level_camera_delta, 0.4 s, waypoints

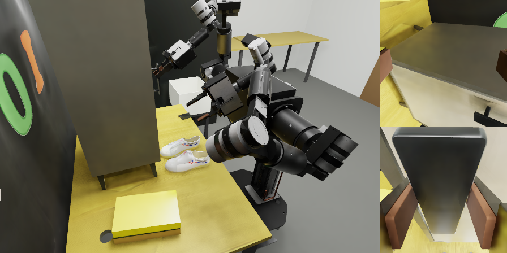R -134 333 874, -77 57 -29, -35 0 94, 30. L 20 420 715, -84 53 -7, -53 -85 -4, 74. Camera 883, 0 56 83, 100 0 0

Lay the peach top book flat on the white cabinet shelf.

R499500500500500500526 L499500500500501500501
